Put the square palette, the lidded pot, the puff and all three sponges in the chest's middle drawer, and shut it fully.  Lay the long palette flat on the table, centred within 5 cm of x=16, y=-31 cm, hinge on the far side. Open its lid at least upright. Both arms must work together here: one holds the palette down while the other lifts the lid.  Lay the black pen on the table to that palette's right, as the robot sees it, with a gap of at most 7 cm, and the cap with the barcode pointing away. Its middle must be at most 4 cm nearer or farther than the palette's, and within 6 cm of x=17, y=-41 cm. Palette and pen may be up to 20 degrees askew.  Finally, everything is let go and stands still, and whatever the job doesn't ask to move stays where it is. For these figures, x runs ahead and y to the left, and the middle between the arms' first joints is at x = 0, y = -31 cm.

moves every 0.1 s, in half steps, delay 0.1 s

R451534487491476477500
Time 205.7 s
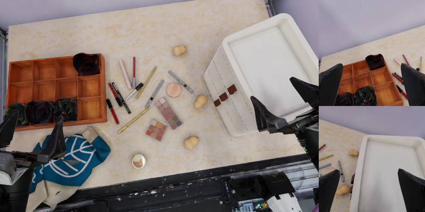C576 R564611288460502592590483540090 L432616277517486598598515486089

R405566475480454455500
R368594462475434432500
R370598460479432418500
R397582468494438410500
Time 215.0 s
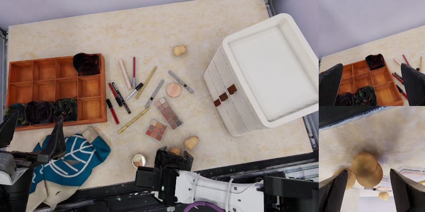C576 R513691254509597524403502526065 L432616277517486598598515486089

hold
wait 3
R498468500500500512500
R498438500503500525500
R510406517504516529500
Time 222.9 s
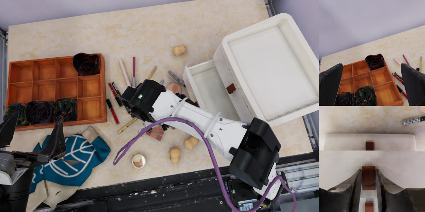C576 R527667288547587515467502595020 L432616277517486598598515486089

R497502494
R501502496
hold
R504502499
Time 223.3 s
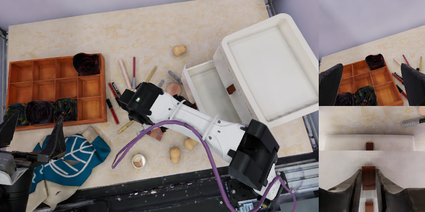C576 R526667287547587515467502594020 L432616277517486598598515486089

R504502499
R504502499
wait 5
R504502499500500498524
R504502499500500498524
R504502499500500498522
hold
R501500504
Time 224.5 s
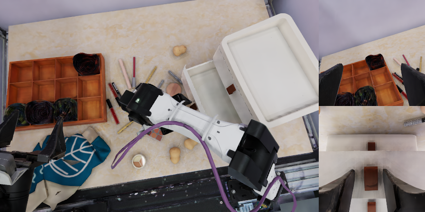C576 R526668287548587515468501595043 L432616277517486598598515486089

R499500506
R499498506
R492468503503494505500
R486436502507490509500
R464424495504480517513
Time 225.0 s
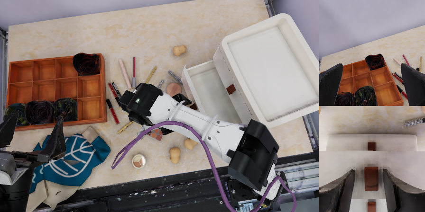C576 R527667286549586514467503595043 L432616277517486598598515486089

R445416492502470527513
R424450481493452537532
R411484473482438546523
R397516470478426558527
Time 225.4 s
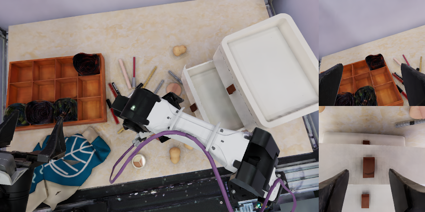C576 R519662284537591519451502587077 L432616277517486598598515486089

R383540470477420565512
R372552474478416572509
R356550478481416578500
R368556488483432566500
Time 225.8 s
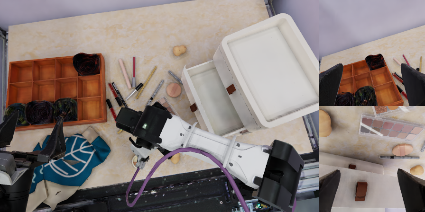C576 R510673277512598512423501564088 L432616277517486598598515486089

R384562494483448548500
R409536502491466537500
R433518505494480525500
R455506504497490520500
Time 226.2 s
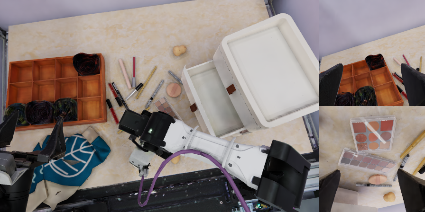C576 R500681276496600506413493548088 L432616277517486598598515486089

R465496505498494516500
R471496504498496514500
R473496504498498512500
R475496505500498512500
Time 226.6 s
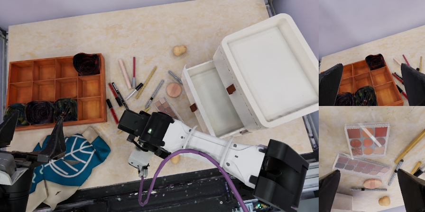C576 R498681275493600505412491546088 L432616277517486598598515486089

R481496503501500508500
R487494504
R496496501
R498496502
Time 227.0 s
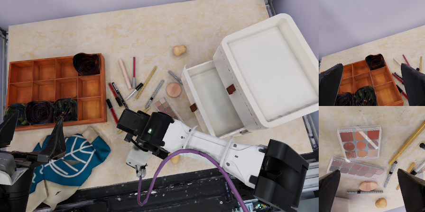C576 R496681275489599505412488546088 L432616277517486598598515486089

R500496502
R500496502
R500496502
hold
R500496502
R500496502
R500496502
R500496502
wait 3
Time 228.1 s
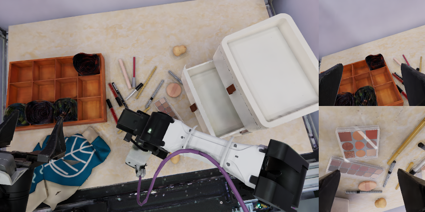C576 R495680276489599505412488546088 L432616277517486598598515486089

hold
R502516500499500496500
R504534501495500491500
R506550501494500487500
R510562499492500483500
R512556500492500485500
R512546500494500487500
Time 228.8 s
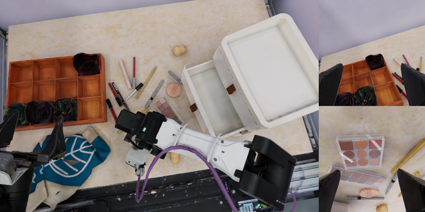C576 R496689275496600502411496546088 L432616277517486598598515486089

R512532500495500491500
R512526500495500491500
R510520501497500494500
R510518501497500494500
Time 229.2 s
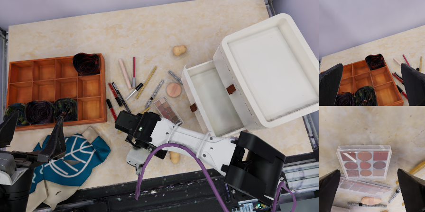C576 R496692275499600500411499546088 L432616277517486598598515486089

R510514501
R510508501
R510506501
R510506501
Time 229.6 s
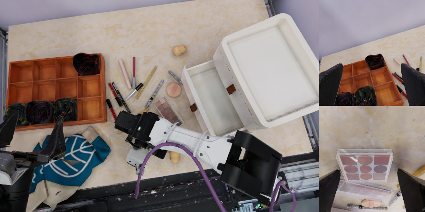C576 R497694275500600500411501546088 L432616277517486598598515486089

R510506501
R510504501
R508504501
R508504501
R504504499
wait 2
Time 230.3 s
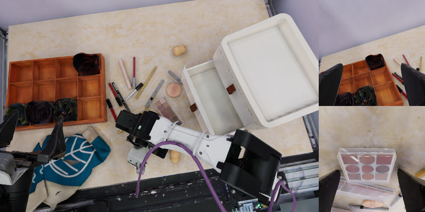C576 R497694275502600499411502546088 L432616277517486598598515486089

hold
R500500498500500500461
R500500498500500500461
R500500498500500500471
R500500498500500500485
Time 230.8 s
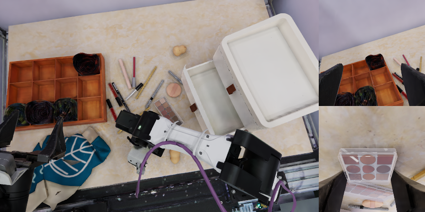C576 R497694275502600499411502546066 L432616277517486598598515486089

R500500498500500500485
R500500500500500500485
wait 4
R500478500503500506490
R498454500506500513490
R494414503511500524490
R489374505515500534490
R479342509520500543490
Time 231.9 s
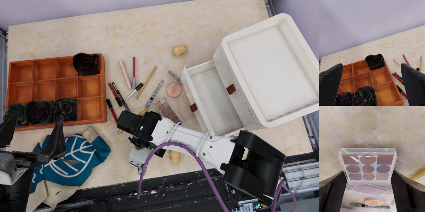C576 R498689275498600501411498546066 L432616277517486598598515486089

R479334509522500545490
R483344506520500543490
R487356504519500539490
R514362514514510532490
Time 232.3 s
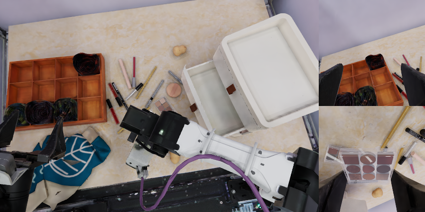C576 R496666277478597511414475545066 L432616277517486598598515486089

R537358527512522530490
R578364547503542519490
R612372566496560512490
R635402575491570505490
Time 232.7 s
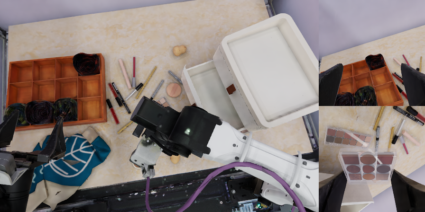C576 R504650282473595517423468555066 L432616277517486598598515486089

R645432575486572500490
R638470570484568496490
R623490572484564498490
R607514573486560498490
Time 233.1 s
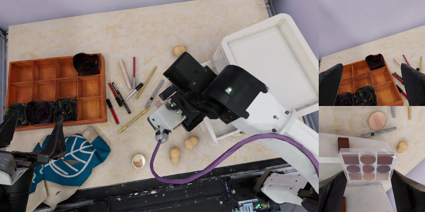C576 R526644296483597518447475581066 L432616277517486598598515486089

R594534578486558498490
R557528554490540501490
R522508531497522506490
R494486513503508508490
